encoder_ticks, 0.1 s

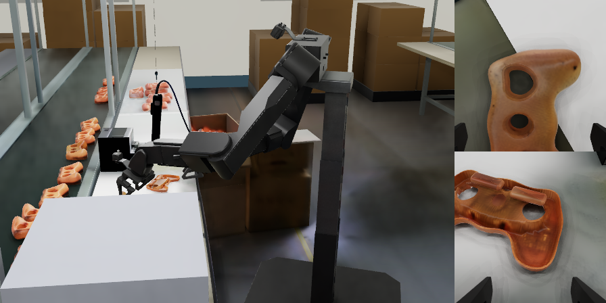R joints -18 1 62 -83 -16 -44 35, 536 78 29, 78 24 -57, 29 -96 0, 55. L joints 36 -44 -47 76 57 12 -54, 635 341 55, 44 -6 -90, -15 -99 0, 89. Torso joints 60. Base. Camera -127 1826 797, 26 -90 -34, -96 -27 0
1849,2062,2756,1108,1864,1547,2443,55,2454,1552,1508,2909,2695,2183,1431,89,60,0,0,2048

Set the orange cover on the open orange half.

1849,2054,2755,1133,1849,1563,2432,56,2454,1552,1508,2909,2695,2183,1431,90,60,0,0,2048
